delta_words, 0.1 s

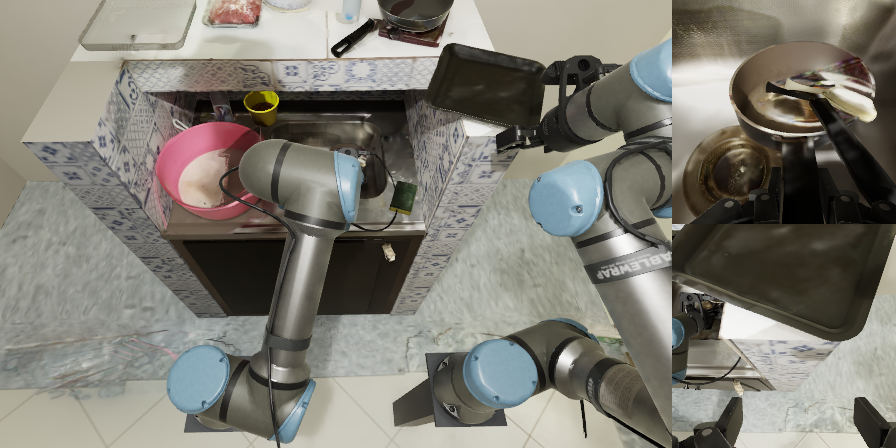R 367 506 490, -3 88 48, 100 0 5, 88. L 50 1006 826, 1 76 64, 100 0 -2, 32. Camera 1085, 1 85 53, 100 -2 0

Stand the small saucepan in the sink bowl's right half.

R right 0 L down 6 away 1 tipaway 0 close 32
